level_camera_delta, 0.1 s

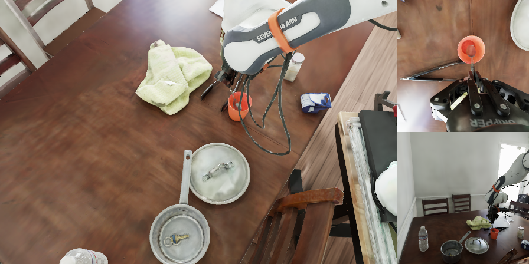R 95 683 525, -1 100 -1, -66 -1 -75, 12. Camera 825, 0 89 46, 100 0 0

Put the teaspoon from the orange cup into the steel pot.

R504421488498499495489
